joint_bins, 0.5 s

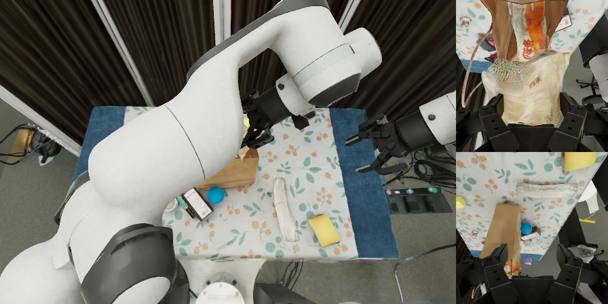R joints -112 49 100 -120 -9 97 34, 438 -339 337, -13 63 -77, -98 -19 0, 63. L joints -21 39 -36 -64 43 53 -16, 482 -36 360, -18 72 -67, -97 -24 1, 69. Camera 189 -44 900, 40 4 -92, 5 -100 -2

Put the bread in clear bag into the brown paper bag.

128 128 128 128 128 128 128 189 129 136 131 113 133 145 124 206
